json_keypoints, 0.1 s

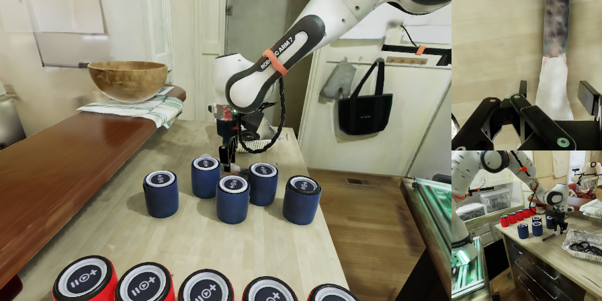R 662 -22 27, -8 -2 -100, -18 98 0, 57. Camera 372 624 440, 38 -80 -45, -89 -45 4
{"arm": {"points": [671.3, -19.5, 146.1, 668.8, -59.4, 26.7, 654.7, 15.9, 26.4]}}

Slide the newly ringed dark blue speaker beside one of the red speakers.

{"arm": {"points": [667.7, -20.6, 221.8, 658.4, -42.3, 102.2, 652.7, -0.6, 102.5]}}
